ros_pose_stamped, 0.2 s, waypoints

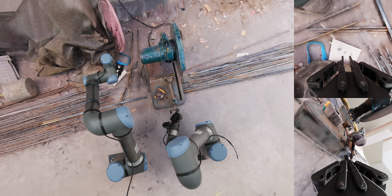R 322 -180 91, 88 -40 -24, 0 -50 87, 0. L 717 268 103, 0 0 -100, -87 50 0, 20. Camera 252 84 1467, 15 -3 -99, -18 -98 0
right_pose: {position: {x: 0.3216, y: -0.1804, z: 0.0906}, orientation: {x: 0.742, y: 0.259, z: 0.447, w: 0.427}}
right_gripper: {position: 0.0000}
left_pose: {position: {x: 0.7168, y: 0.2679, z: 0.1031}, orientation: {x: 0.501, y: -0.866, z: 0.002, w: 0.001}}
left_gripper: {position: 0.0203}

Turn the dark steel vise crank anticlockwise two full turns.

right_pose: {position: {x: 0.3210, y: -0.1932, z: 0.0976}, orientation: {x: 0.742, y: 0.259, z: 0.446, w: 0.428}}
left_pose: {position: {x: 0.7168, y: 0.2680, z: 0.1032}, orientation: {x: 0.500, y: -0.866, z: 0.002, w: 0.000}}
left_gripper: {position: 0.0204}
